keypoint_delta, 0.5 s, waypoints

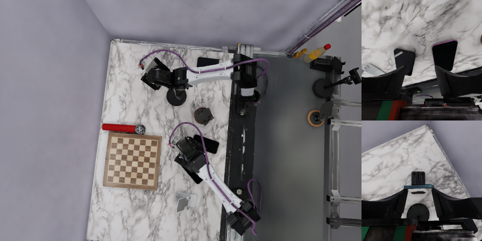R -138 924 308, -64 60 48, 55 -8 83, 71. L 69 994 -101, -12 99 7, 57 2 82, 87. Camera 1054, 0 100 8, 100 0 0

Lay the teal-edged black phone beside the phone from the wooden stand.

R530452512536517522490525454 L482507438514496497481498538
